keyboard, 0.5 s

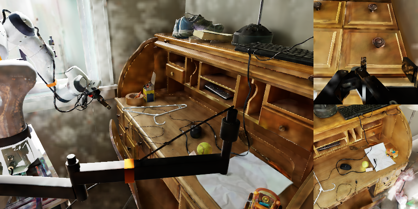R -327 595 1286, 50 82 27, -47 0 88, 60. Camera 751, 0 41 91, 100 0 0

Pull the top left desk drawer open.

> a2 f19 w2 k1 j1 x1
